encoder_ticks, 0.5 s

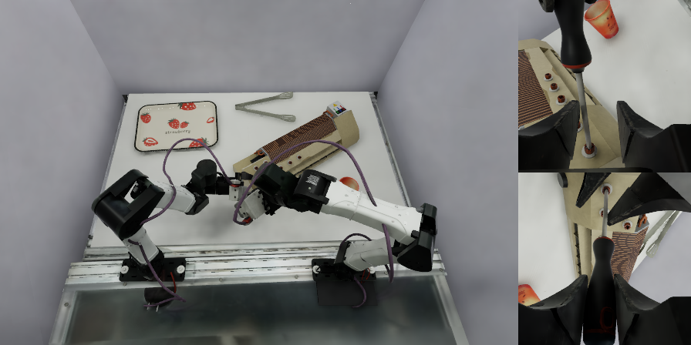R joints 65 73 70 -57 19 -68, 203 -76 214, 48 28 -83, 65 53 55, 26. L joints -39 96 31 57 50 36, 237 -40 133, 0 -100 -7, -87 3 -49, 34. Camera -189 -6 958, 50 -3 -86, -1 -100 3
2786,2882,2842,1399,2259,1277,26,1600,3144,2404,2702,2620,2458,34

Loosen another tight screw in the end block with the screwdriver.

2789,2873,2879,1349,2220,1523,0,1587,3175,2424,2741,2585,2454,34
